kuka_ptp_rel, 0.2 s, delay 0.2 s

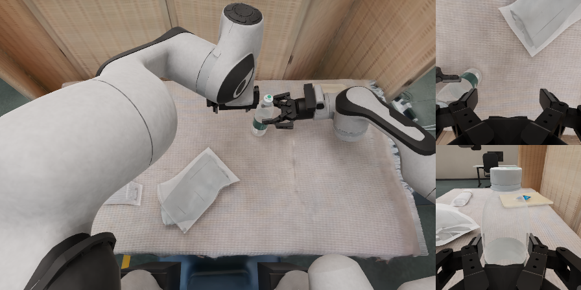R joints 102 -85 -109 -112 -7 128 -149, 579 -172 132, 2 97 -26, 100 -2 0, 56. L joints -29 11 -1 -111 2 123 100, 522 -44 252, 1 3 -100, -6 100 2, 84. Camera 144 -14 873, 39 2 -92, 0 -100 -2

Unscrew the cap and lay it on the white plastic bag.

R: PTP_REL {A1 -0.01, A2 0.06, A3 -0.01, A4 -0.04, A5 0.07, A6 -0.01, A7 -0.04}
R: GRIP(16.2)
L: PTP_REL {A1 -0.46, A2 2.81, A3 -0.73, A4 4.79, A5 0.33, A6 -2.03, A7 2.13}
L: GRIP(84.6)
